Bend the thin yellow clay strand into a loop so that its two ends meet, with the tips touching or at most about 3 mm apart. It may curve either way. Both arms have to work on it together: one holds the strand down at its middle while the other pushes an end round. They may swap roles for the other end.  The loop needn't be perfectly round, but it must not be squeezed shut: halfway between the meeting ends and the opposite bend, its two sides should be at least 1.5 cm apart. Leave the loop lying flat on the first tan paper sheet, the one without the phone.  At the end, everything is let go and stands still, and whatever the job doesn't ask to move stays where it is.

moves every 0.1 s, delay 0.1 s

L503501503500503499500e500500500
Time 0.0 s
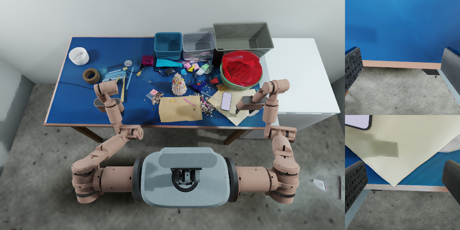C568 R611774364499600503600501501082e631741318 L400776362497600501600503501082e425744320

R500503498 L510503510501511497500e499499501
R500503498 L522505519502520494500e500497502
R500502498 L534506525503528491500e501496504
R500502499 L545506528505534488500e501495504
L555505527506537485500e501494505
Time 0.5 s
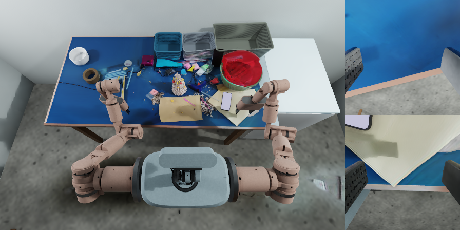C568 R611774364499600503600501501082e631741318 L412779371510599503594492466082e425742321

L562502523507536483500e502494505
L563499518508534482500e502494505
L560495512508531483500e501495504
L552493508507525485500e500495504
L539493504506518488500e500496503
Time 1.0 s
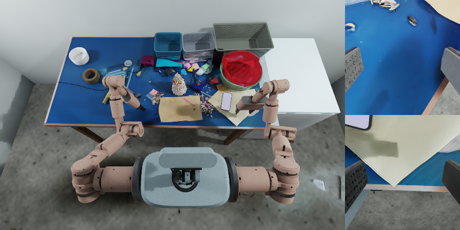C568 R611774364499600503600501501082e631741318 L444779380542591500549477416082e426740323

L522495502504511493500e500498501
L506498501502504498500e499499501
hold
L498501501
L498501501
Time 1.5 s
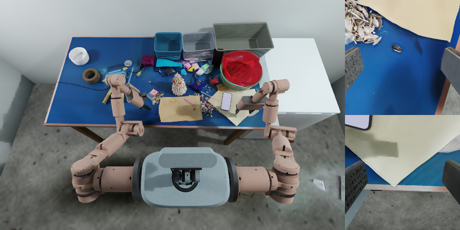C568 R611774364499600503600501501082e631741318 L453777381550586497534477409082e426739324

L497501501
L498500500
hold
L505503501500502498500e499501500
L520508501503508493500e498503498
L539513500506515486500e498507495
L555517497508519480500e498509493
L564517495509518476500e497511491
L564513494509514474500e496511491
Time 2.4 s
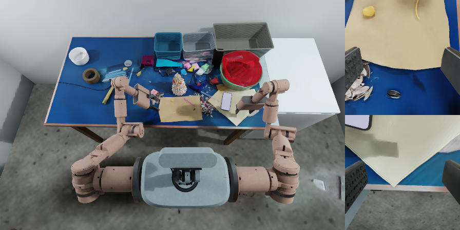C568 R611774364499600503600501501082e631741318 L473781381568573493506484401082e426741322

L558509494508509474500e496511491
L548506496506504477500e497510491
L534504498505501482500e498507493
L518502499503500490500e499504496
L507501500500500497500e499501499
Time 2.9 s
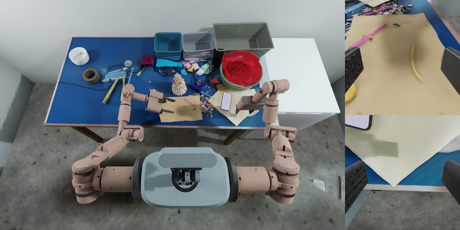C568 R611774364499600503600501501082e631741318 L498784380590542491490500400082e425746317

hold
hold
hold
hold
R498500501500498500500e500500500
R492503504501494502500e500500500
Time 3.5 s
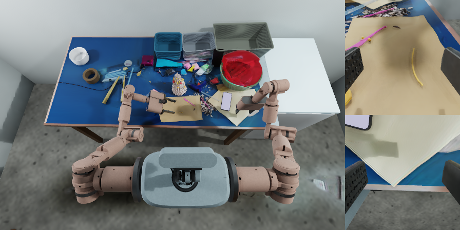C568 R611774364499600503600501501082e631741318 L499785380591540491490499400082e425746317

R483506507502488504500e499501499
R474509509502481506500e498501499
R464511511502476508500e498501500
R455513510503473510500e498501500
R445513508505471512500e498502498
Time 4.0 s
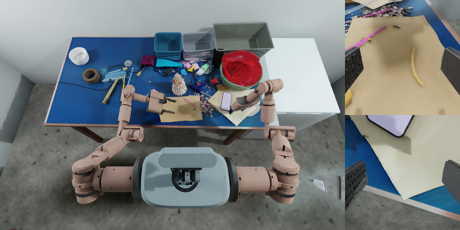C568 R598779369488599504594510534082e631742317 L499785380591540491490499400082e425746317

R438512505506469515500e498502498
R433511501506468517500e497502499
R430508497506470519500e497501499
R427504494507472521500e497501499
R429501492508475521500e497501499
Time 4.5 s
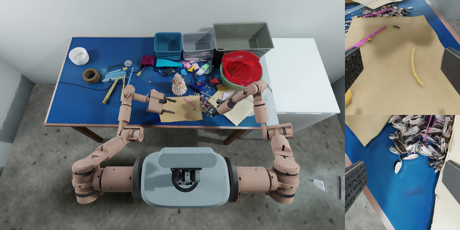C568 R564784370456590500553526581082e629743317 L499785380591540491490499400082e425746317

R431497492509478522500e497501499
R436493493509482523500e498501498
R442493495509486522500e498501498
R449493499509490520500e498501499
R458494505509494518500e498501499
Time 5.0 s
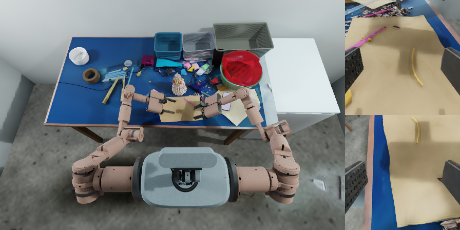C568 R530782367425566493509521597082e628743316 L499785380591540491490499400082e425746317

R466496509508498516500e499501499
R473499513507501514500e500500499
R480501516507503511500e499500499
R486504517506504508500e499500500
R491505516505504505500e499500500
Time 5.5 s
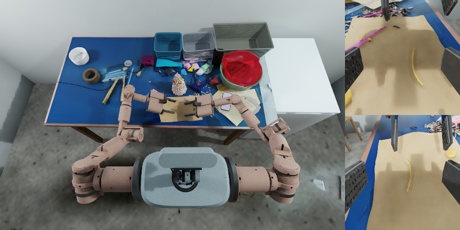C568 R514780373411545501504506600082e628744315 L499785380591540491490499400082e425746317

R495506514504504503500e499500500
R497505511504503503500e500500500
R499504506e500500500
R499501502e499500500
hold
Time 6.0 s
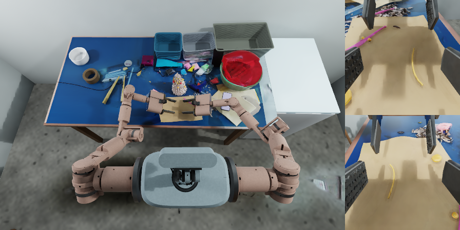C568 R512783379409540508509500600082e628744315 L499785380591540491490499400082e425746317

hold
hold
hold
R498502499500500500463 L501501500500500500463
R495504499500500500463 L502502500500500500463
R494505499500500500485 L502503501500500500485
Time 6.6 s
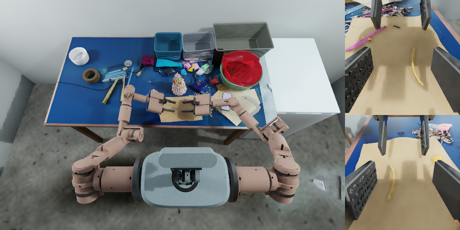C568 R512783379409540508508500600055e627744315 L499785380591540491491499400055e424746317

R495505499 L502503501e490502501
R496504499 L502502501e488502501
R496504499 L501501501
R496503499 L501502500
R496503499 L502502500
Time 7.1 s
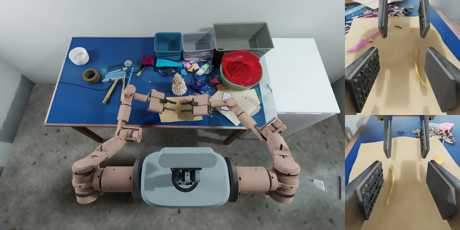C568 R509784379409540508509500600046e625745315 L500786381591540491490500400046e421746318

R497503499 L501502501e491500502
R497503499 L501502501e489500502
R497503499 L500503500
R497502499
R498502499 L501501500
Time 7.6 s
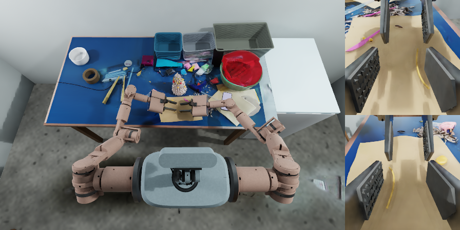C568 R508786379409540508509500600046e624745315 L501786381591540491490500400046e419746319

R498502499
R499502499 L501501501e490499502
R499501499 L500501500e489500501
R499501498 L498502498
R500501497 L499502497
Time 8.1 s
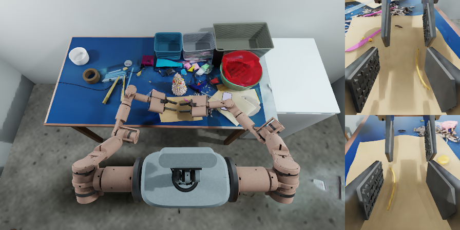C568 R507787378409540508509500600046e623746315 L501787381591540491490500400046e417746319

R500501497 L500501497
R500501497 L500501498
Le491501500
L500500499e489501500
R500501498 L499501498
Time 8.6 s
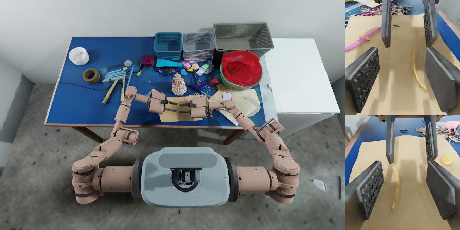C568 R507787377409540508508499600046e623746314 L501787380591540491490500400046e415748318

R500500497 L499501497
L500500498
hold
hold
hold
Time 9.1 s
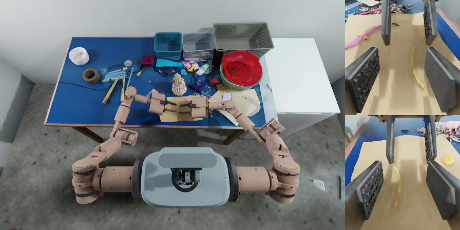C568 R507787376409540508508500600046e624747314 L501788379591541491490500400046e414748317

hold
R499501500500501500460 L500500499500500500460
R499502500500501500460 L500501499500500500460
R499502499500500500479 L501502500500500500479
R498502500500500500493 L501502500500500500494
R498502500
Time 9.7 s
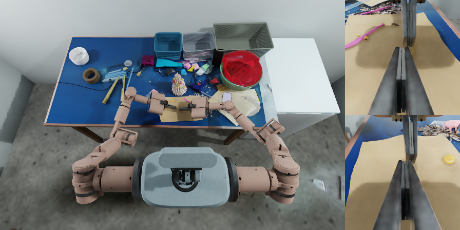C568 R506787376409540509509500600000e624747313 L501788379591540491491500400000e414748317

R498502499 L500501499e492499501
R499502499 L500502499e491499502
R499502500 L499503499
R498502500 L500502499
R498502500
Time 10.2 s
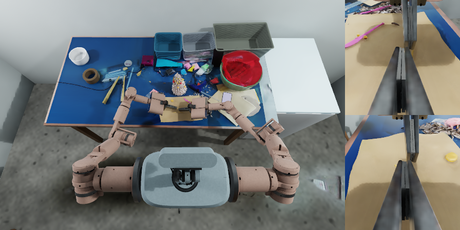C568 R506789376409540508509500600000e623747313 L501788379591540491491500400000e412748317

R499502500 L500502500
R498502499 L501502499
R499501500
R500501500 L500501500e493498502
R500502500 L500502500e492498503
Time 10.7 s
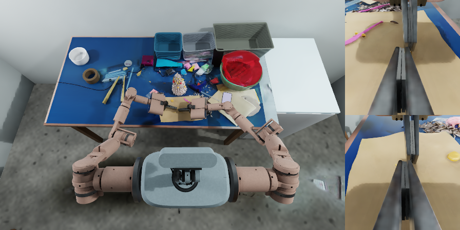C568 R505789376409540508509500600000e623748313 L501789378591540491490500400000e412748317

R499502501 L499503500
R499502501 L500503500
R500502500 L501503500
R500502500 L501503499
R500503500 L501502499
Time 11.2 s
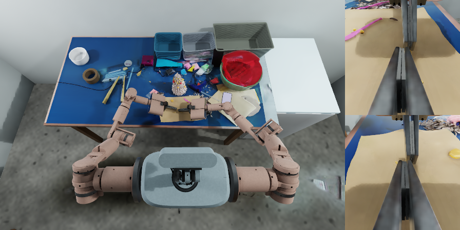C568 R505791376409541508509500600000e622748313 L501791378591541491491499400000e410748318

L500502500
R500501500
R500501501 L501502500
R500501501 L501503500
R499501500 L500502500e494497503
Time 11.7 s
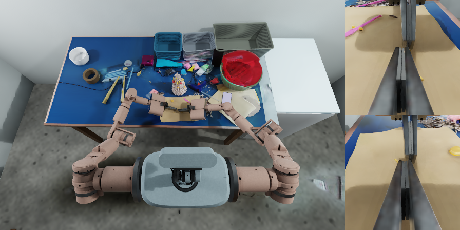C568 R505792376409541509509500600000e622748312 L501792378591541491490499400000e410748318

R499501500 L500502500e493497503
R500502500 L500503500
L500503500
hold
R500501501 L500502500
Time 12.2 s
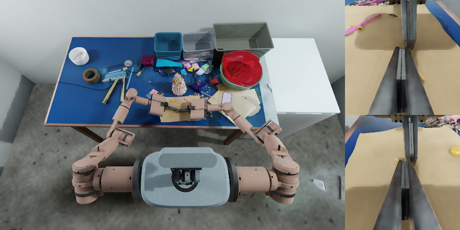C568 R505792376409540509509500600000e621749312 L501793378591540491490499400000e409748318

R500502500 L500502500
R500500500 L500500500
R500500500
hold
hold
hold
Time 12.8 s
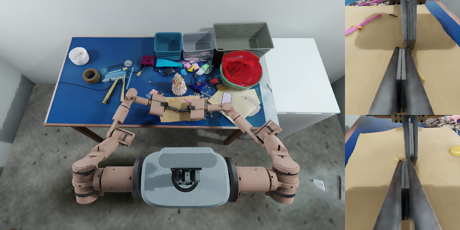C568 R505792376409540508509500600000e621749312 L501793378591540491490499400000e409747319

R500501500
hold
R500502500
R500503500
R500500500
R500500500
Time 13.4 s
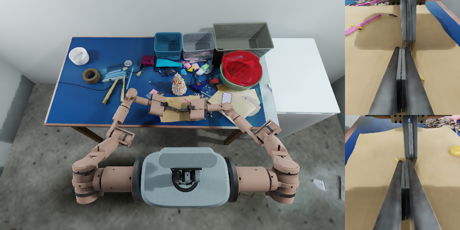C568 R505792376409540508509500600000e621749312 L501793378591540491490499400000e409748318

R501500499
R500500499
L500500497
L500500494
L499500493
R500501500 L499500493
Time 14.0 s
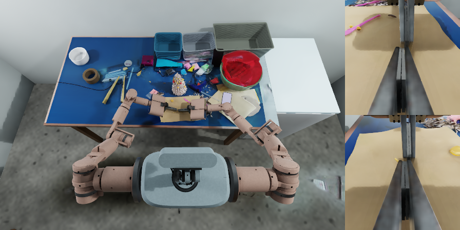C568 R505792376409540509509500600000e621749312 L501793377591540491491500400000e408749317

L500501495
L500501496
L499500495
L499500495
L500500496
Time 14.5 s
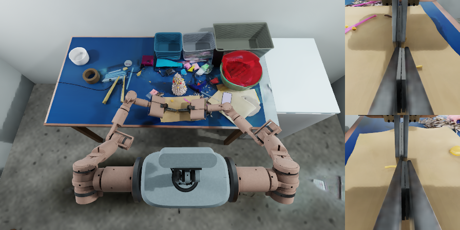C568 R505792376409540509509500600000e621749312 L501793375591540492491500400000e407751315

L500500496
L500500497
L500501497
L500500497
L500500497
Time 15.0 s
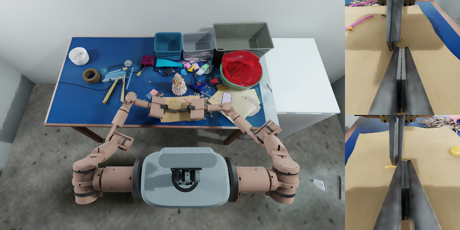C568 R505792376409540509509500600000e621749312 L501793374591540492491500400000e407752313

L500500497
L501501497
L501501497
L501500497e496500500
L501500497e496500500
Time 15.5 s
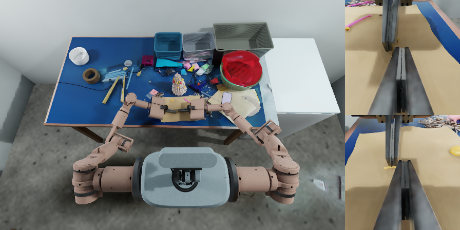C568 R505792376409540509509500600000e621749312 L501793372591540492491500400000e406753312

L500500498
L501500498
L502500498
L502500498
hold
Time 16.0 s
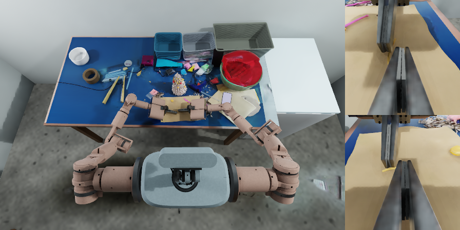C568 R505792376409540509509500600000e621749312 L501793371591540491491500400000e405754312

hold
hold
hold
L501500500
L502500500
L502500499
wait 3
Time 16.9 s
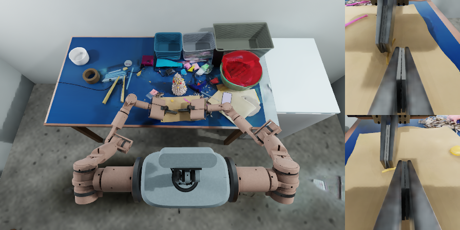C568 R505792376409540509509500600000e621749312 L501793371591541492491500400000e405754311

hold
hold
L501500499
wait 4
L501500499
L502500499
hold
hold
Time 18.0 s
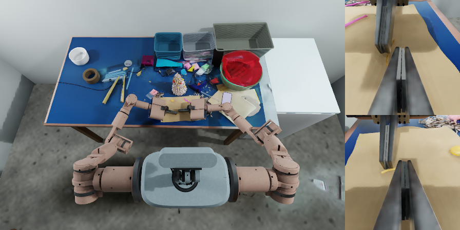C568 R505792376409540509509500600000e621749312 L502793371591541492491500400000e405754311

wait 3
L498500500
L496500500
L496500500
L497499499
L499499497
L500499497
L500499498
L500501498
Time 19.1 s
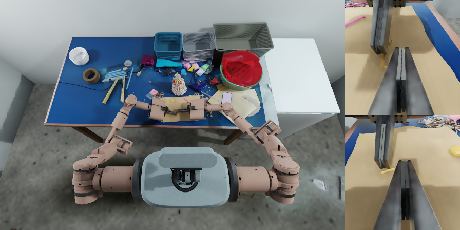C568 R505792376409540509509500600000e621749312 L502793370591540492491500400000e405755310

L500501498
L500501499
L501500500
L502500500
L502499500
L502500501
L503500501
L503499501
L502500501
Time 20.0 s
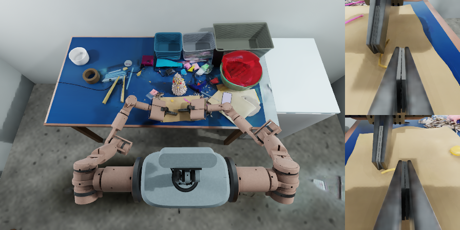C568 R505792376409540509509500600000e621749312 L502793369591541491491499400000e405755309

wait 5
L500500501
L500499501
hold
hold
hold
hold
L500499501
L501498501
L501498501
hold
hold
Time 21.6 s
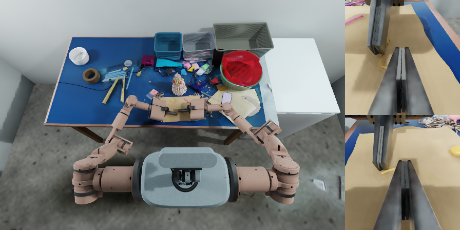C568 R505792376409540509509500600000e621749312 L502793369591541491491499400000e405755310

hold
L501500501
L502500501
L502500501
L502500501
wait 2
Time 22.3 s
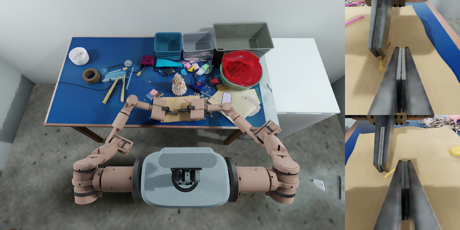C568 R505792376409540509509500600000e621749312 L503793369591541491491499400000e406755310

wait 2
R500498500 L496499499
R500496500 L493498498
R501493500 L495494499
R502491501 L499491501
R505495502 L502494505
R507498504 L503497507
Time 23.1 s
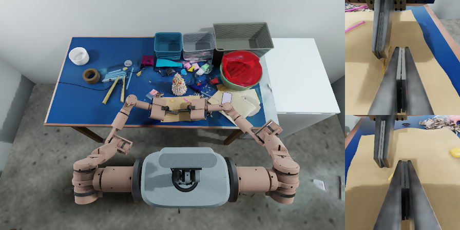C568 R506791375409540508509500600000e622748312 L503790370591540491491499400000e405755310

R507499504 L503498507
R505499503 L503499507
R504499502 L504500506
R503500502 L504500506
R502500502 L503499505
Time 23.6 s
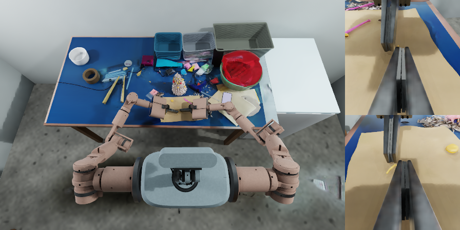C568 R508791376409540508509500600000e624748312 L503791372591541491490499400000e406752313

R502500501 L502499505
R502499502 L502500504
R502499501 L501500502
R501500501 L501500502
R500502501 L502500503
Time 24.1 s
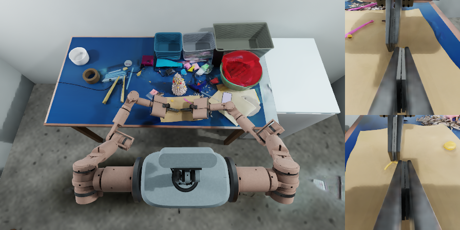C568 R509792377409541508509500600000e624748312 L504791374591542491490499400000e408751315

L502500503
R500501500 L501500503
R499501500 L500501502e496497504
L500502501e496497503
R500500501 L500503500
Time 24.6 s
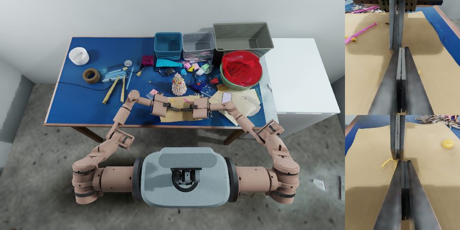C568 R510793377409541509509500600000e624748312 L506790376591540491491499400000e408749317

R500500501 L500503500
R500501500
L500502500
L500502500
R499500501 L500502500
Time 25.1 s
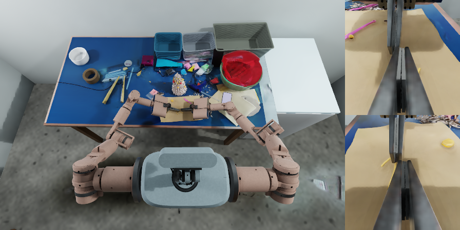C568 R510793377409540509509500600000e623748312 L506792375591541491490499400000e408749317

L500502500
R500500500 L500502500
R500501500 L500502500
hold
hold
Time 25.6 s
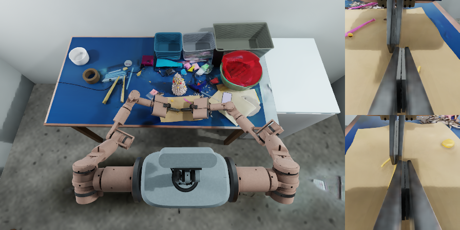C568 R510793377409540509509500600000e623748312 L506793375591540491490499400000e408749317

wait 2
R500500495
R500500492
R500500491
R501501495
R500501494
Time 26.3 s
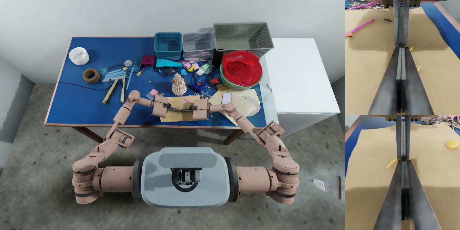C568 R509793375409540509509499600000e625749311 L506793375591540491490499400000e408749317

R499500494
R499500493
R500500495
R500501496
R500501496
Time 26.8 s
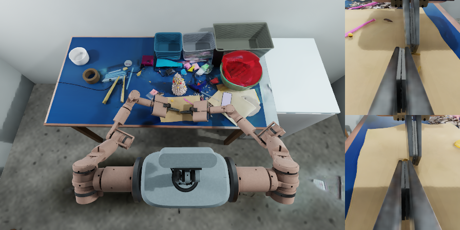C568 R509793372409540509509499600000e626750309 L506793375591540491490499400000e408749317

R500500495
R500500495
R500500497
R499500498
R499500497
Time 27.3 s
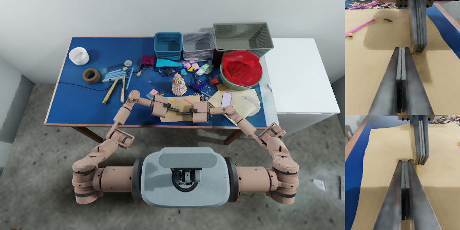C568 R509793370409540509509499600000e627750308 L506793375591540491490499400000e408749317

R499500497
R499501497
hold
R499500499
R498500500
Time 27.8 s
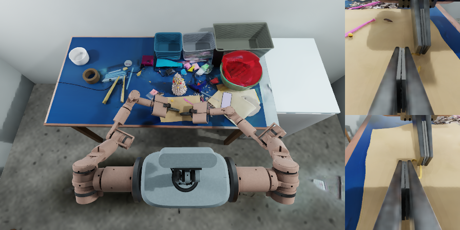C568 R508793369409540509509499600000e627751308 L506793375591540491490499400000e408749317

R498500500
R498500500
hold
R498500500
R497500500
R497500500
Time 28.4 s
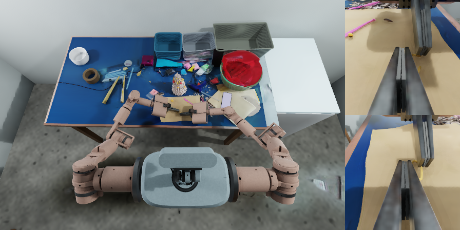C568 R508793369409540509509499600000e627751308 L506793375591540491490499400000e408749317

R498500501
R498501501
hold
hold
hold
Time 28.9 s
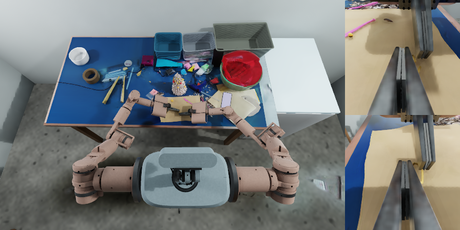C568 R507793369409540509509500600000e626750308 L506793375591540491490499400000e408749317

hold
R500497500
R501494500
R501496500500497500514
R500498502500494500509
R500499503500494500500
R499498502500496500500
